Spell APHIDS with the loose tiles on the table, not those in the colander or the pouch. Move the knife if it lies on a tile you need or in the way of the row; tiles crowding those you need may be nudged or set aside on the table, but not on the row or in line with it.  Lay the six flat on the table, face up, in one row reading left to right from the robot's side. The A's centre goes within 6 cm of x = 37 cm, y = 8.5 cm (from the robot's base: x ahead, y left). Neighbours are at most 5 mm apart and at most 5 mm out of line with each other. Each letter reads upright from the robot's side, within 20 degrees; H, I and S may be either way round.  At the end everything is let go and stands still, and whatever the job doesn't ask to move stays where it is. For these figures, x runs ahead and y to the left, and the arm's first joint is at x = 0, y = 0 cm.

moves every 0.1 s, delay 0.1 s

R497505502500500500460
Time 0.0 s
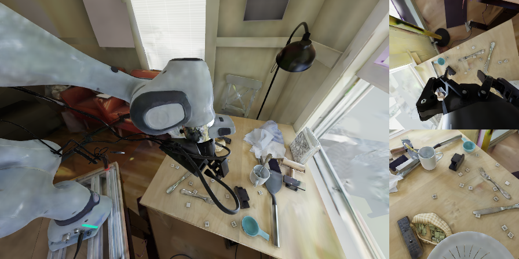C542 R511599303517597484429523566088e392494286

R494511505501500501460
R486526512502501502460
R479539518503502502460
R471557527505503503462
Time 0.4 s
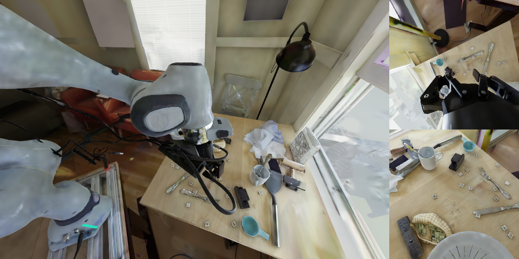C542 R509604304515598484428521566057e393494287

R464569533506503504472
R458580538507504505482
R455587540507504505491
R453590540507504505500
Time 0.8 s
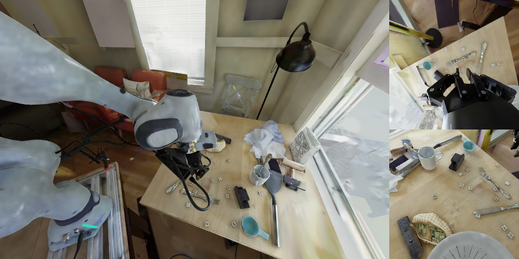C542 R497626314509599489429514569028e399495291

R454592540507505506500
R457588537507505505500
R462584534507505505500
R470574528506504504500
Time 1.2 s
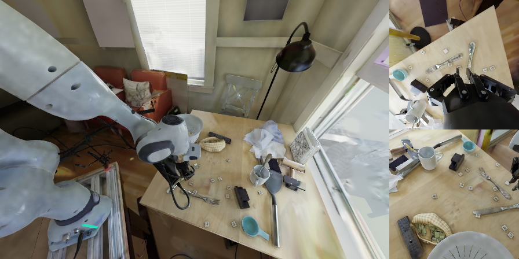C542 R483652325503600496430505571028e412500298

R476565524504504503500
R486548516503503502500
R493535511502502501500
R500519508
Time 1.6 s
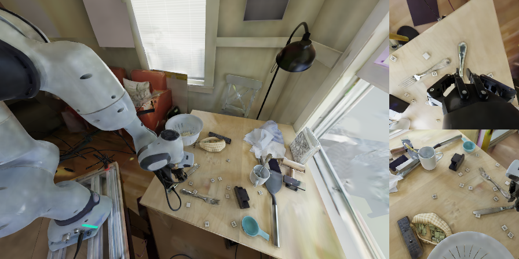C542 R475669330499600499431500572028e424506306

R505508506
R507502505
R507499505
R505499505
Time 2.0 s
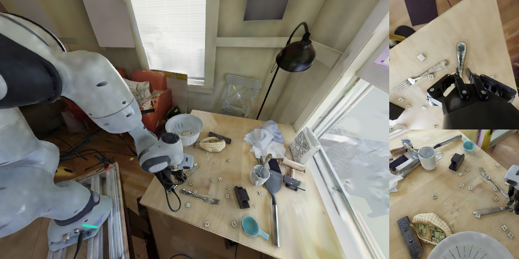C542 R475671331499600499431500572028e427508307

R504500504
R502501502
hold
hold
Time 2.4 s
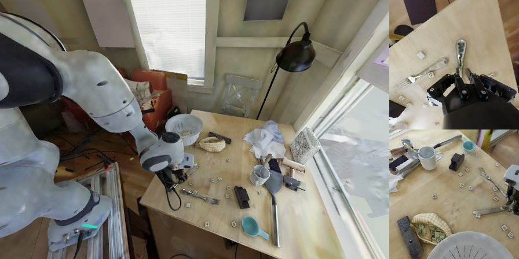C542 R476670332500600500432500573028e427508308

hold
hold
hold
hold
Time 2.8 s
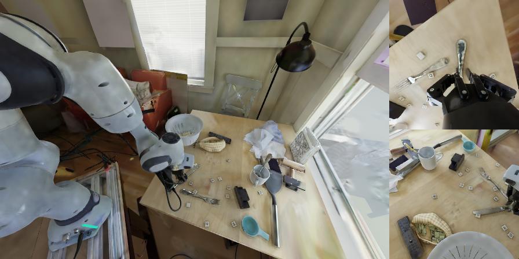C542 R476671332500600500432500573028e427509308

hold
R501502500
R501505499
R502508499
R503510498
R504510498
R503509498
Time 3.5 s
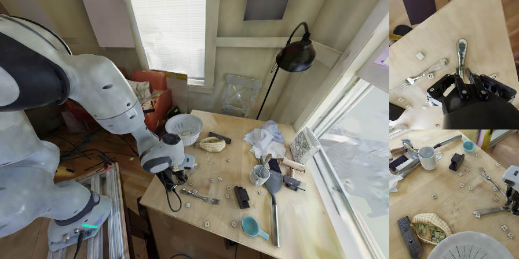C542 R477673331500600500432500574028e429510308

R503508499
R502506499
R501505499
R501504499
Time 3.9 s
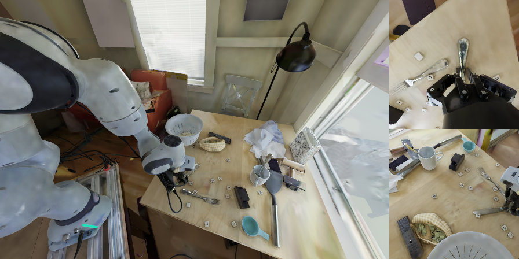C542 R477675331500600500433500574028e431511309

R501504499
R500500500500500500500
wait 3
R500500500500500500472
R500500500500500500472
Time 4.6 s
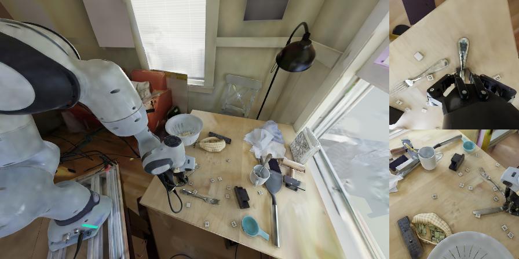C542 R477675331500600500433500574026e431511309

R500500500500500500474
R499500500500500500484
R499496500500500500485
R499492500500500500485
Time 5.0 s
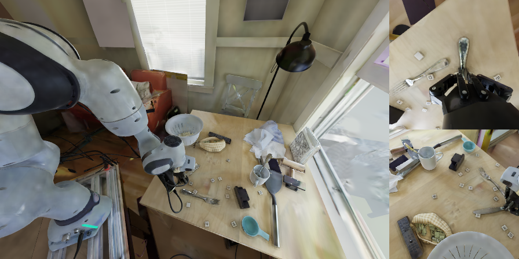C542 R478675331500600500433500574015e431511309

R504491503500503500490
R510489506500506500490
R522489514500512500490
R532490520499517501490
R539493525499520502490
